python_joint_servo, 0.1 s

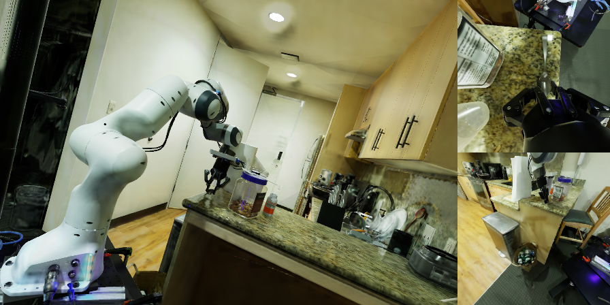R joints 14 36 11 -78 -11 88 -8, 565 198 24, -35 -24 -90, -56 83 -1, 32. Camera -218 -674 328, 68 73 -9, 71 -63 30
arm.servo_j([0.243, 0.630, 0.186, -1.369, -0.189, 1.539, -0.147])
arm.gripper.move(0.032)

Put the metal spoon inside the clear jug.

arm.servo_j([0.249, 0.503, 0.174, -1.455, -0.235, 1.610, -0.018])
arm.gripper.move(0.001)
